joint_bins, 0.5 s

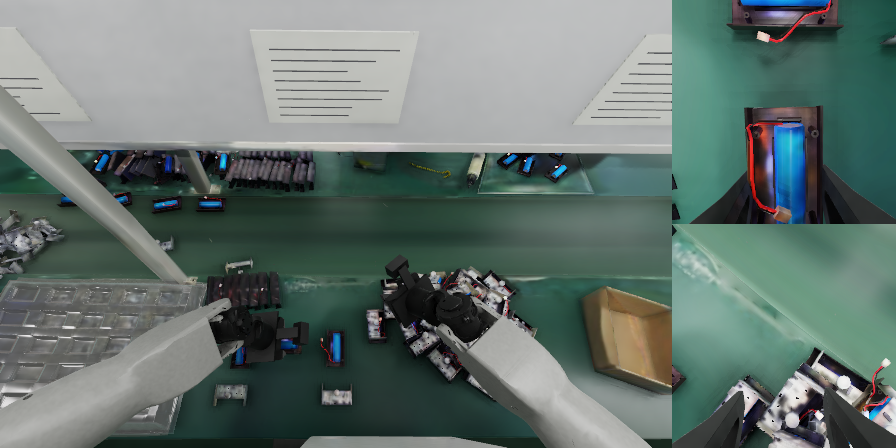R joints 10 -34 33 113 -21 -45 1, 409 -76 133, 49 41 -77, 64 -77 0, 48. L joints 3 56 -52 -108 -9 31 44, 303 181 59, 0 -34 -94, -100 -1 1, 42. Torso joints -240. Base. Head 0 60. Camera 163 62 878, 49 -1 -87, 0 -100 1

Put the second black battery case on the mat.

128 128 128 128 128 128 128 142 126 121 124 144 123 117 123 0 128 128 128 128 128 128
